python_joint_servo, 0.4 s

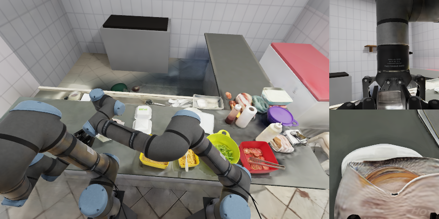R joints -24 -141 -50 -79 90 95, 449 388 92, 0 0 -100, -49 -87 0, 72. L joints -1 -107 -134 -139 31 197, 365 451 184, 86 -49 18, -49 -87 0, 35. Camera -89 11 963, 64 2 -77, 6 -100 3
right.servo_j([-0.416, -2.457, -0.873, -1.376, 1.574, 1.665])
right.gripper.move(0.072)
left.servo_j([-0.012, -1.859, -2.346, -2.429, 0.534, 3.444])
left.gripper.move(0.035)

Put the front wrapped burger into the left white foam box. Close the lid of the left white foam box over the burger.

right.servo_j([-0.411, -2.498, -0.818, -1.393, 1.571, 1.675])
left.servo_j([-0.012, -1.859, -2.346, -2.430, 0.534, 3.444])
left.gripper.move(0.034)
